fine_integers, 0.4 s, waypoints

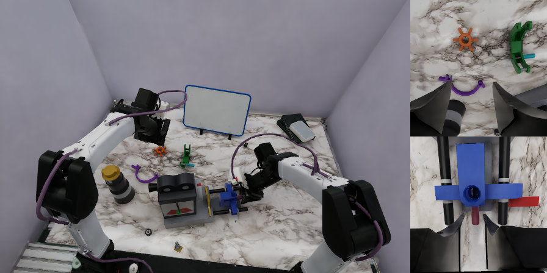R 261 -125 58, -17 62 -77, 97 24 -2, 25. L 412 224 154, 50 -10 -86, -20 -98 0, 60. Camera -77 5 810, 63 4 -78, 9 -100 3
26068,-12524,5795,-15726,-19830,-5429,2493,41222,22422,15400,29722,-2970,8060,6018

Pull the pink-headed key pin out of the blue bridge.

26049,-12545,5798,-15713,-19867,-5502,0,41235,22437,15424,29715,-2972,8082,6038
